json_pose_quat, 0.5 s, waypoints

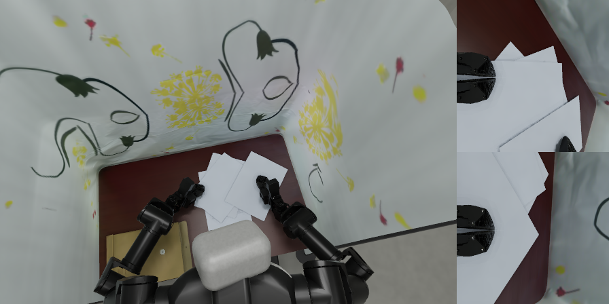R 490 -177 19, 81 20 -55, 25 -97 1, 0. L 463 111 17, 51 -52 -69, -71 -70 0, 0. Camera 70 -3 1301, 41 -2 -91, -8 -100 -1
{"right": {"position": [0.490, -0.177, 0.019], "rotation": [0.056, -0.872, -0.112, -0.474], "gripper": 0.000}, "left": {"position": [0.463, 0.111, 0.017], "rotation": [0.151, 0.847, -0.355, 0.366], "gripper": 0.000}}

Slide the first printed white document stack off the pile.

{"right": {"position": [0.476, -0.187, 0.023], "rotation": [-0.073, -0.872, 0.133, -0.465]}, "left": {"position": [0.461, 0.111, 0.014], "rotation": [0.151, 0.847, -0.356, 0.364]}}
